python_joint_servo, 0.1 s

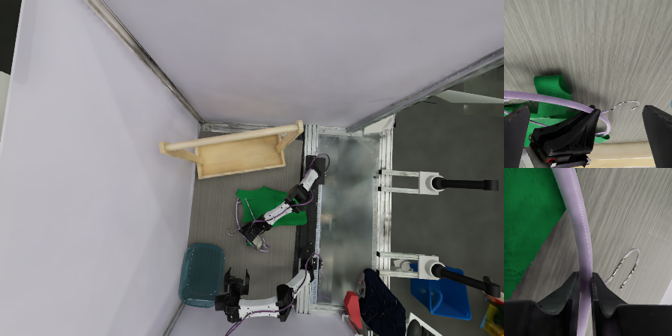R joints 47 134 98 -8 -4 -78, 433 120 34, 43 57 -70, 64 36 68, 10. L joints 11 132 128 -88 9 -79, 434 328 124, -1 -16 -99, 100 0 -1, 88. Camera 388 -219 1258, 0 -6 -100, -100 -7 0
right.servo_j([0.813, 2.347, 1.707, -0.138, -0.071, -1.361])
right.gripper.move(0.010)
left.servo_j([0.197, 2.306, 2.236, -1.535, 0.154, -1.375])
left.gripper.move(0.088)

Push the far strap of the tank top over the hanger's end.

right.servo_j([0.791, 2.393, 1.760, -0.157, 0.024, -1.302])
right.gripper.move(0.000)
left.gripper.move(0.089)
